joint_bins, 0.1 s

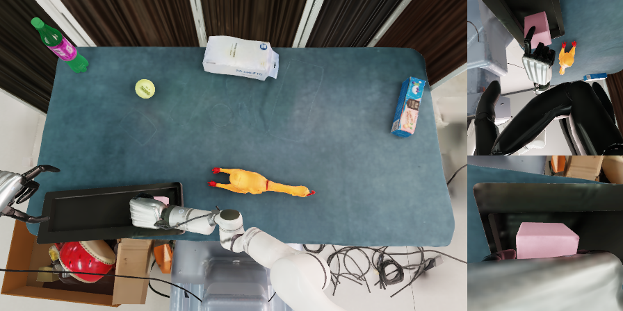R joints 100 -124 17 -33 -115 27 0, 347 258 66, 6 11 -99, -7 99 11, 81, tips -21 77 135, -30 146 143, -31 76 88, -43 82 70, -59 83 59. L joints -28 -40 9 -67 109 72 -67, 369 446 266, -4 -76 -65, 97 -19 16, 104, tips 31 65 137, 45 159 139, 41 79 87, 54 82 72, 65 80 56. Camera 300 -8 899, 25 2 -97, -1 -100 -2

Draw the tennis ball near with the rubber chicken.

124 133 133 119 130 125 122 213 128 128 128 128 128 128 128 128 128 128 128 128 128 128 128 127 129 128 126 128 127 129 255 128 128 128 128 128 128 128 128 128 128 128 128 128 128 128
